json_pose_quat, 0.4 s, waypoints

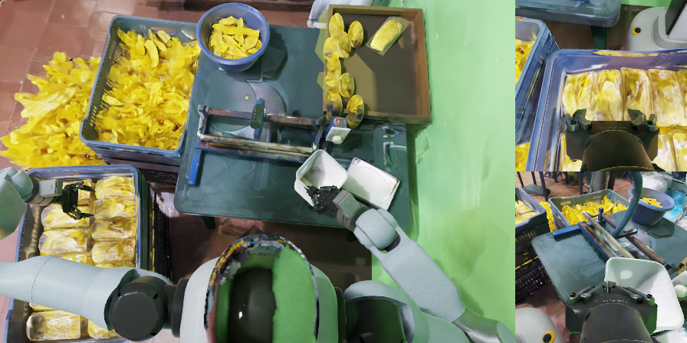R 343 -131 186, 50 49 -71, 76 -64 9, 3. L 282 578 37, 6 -36 -93, -99 -12 -2, 81. Camera 47 9 1297, 29 1 -96, 6 -100 1
{"right": {"position": [0.343, -0.131, 0.186], "rotation": [0.120, -0.830, -0.408, -0.361], "gripper": 0.003}, "left": {"position": [0.282, 0.578, 0.037], "rotation": [0.115, 0.736, -0.652, 0.144], "gripper": 0.081}}

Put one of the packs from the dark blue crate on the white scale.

{"right": {"position": [0.335, -0.031, 0.147], "rotation": [0.137, -0.809, -0.445, -0.360], "gripper": 0.000}, "left": {"position": [0.275, 0.586, -0.007], "rotation": [0.117, 0.737, -0.652, 0.132], "gripper": 0.080}}
